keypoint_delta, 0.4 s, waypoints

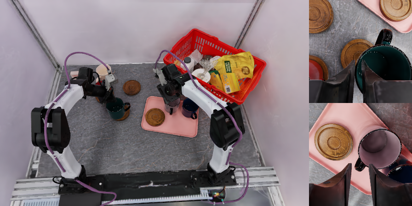R 76 832 514, -24 90 36, 84 0 54, 30. L -201 841 525, 73 62 27, 44 -13 -89, 10. Camera 967, 1 86 51, 100 -1 0

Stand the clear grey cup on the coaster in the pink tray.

R495520505496500498504500502 L505505515496501509504499491
